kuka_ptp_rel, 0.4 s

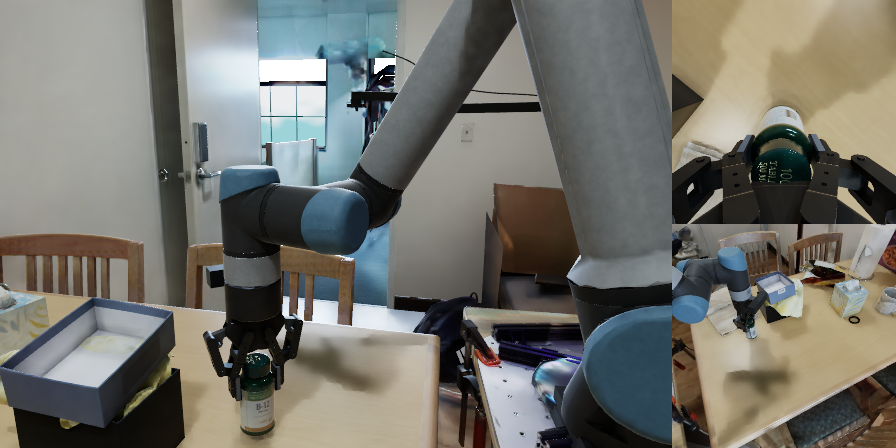R joints -200 -70 128 -148 -90 31, 470 -30 79, -1 1 -100, -78 -62 0, 47. Camera 253 522 443, 18 -96 -22, -98 -19 1

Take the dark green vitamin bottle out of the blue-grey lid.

PTP_REL {A1 -0.03, A2 -0.10, A3 -0.07, A4 0.02, A5 -0.02, A6 0.00}
GRIP(70.2)
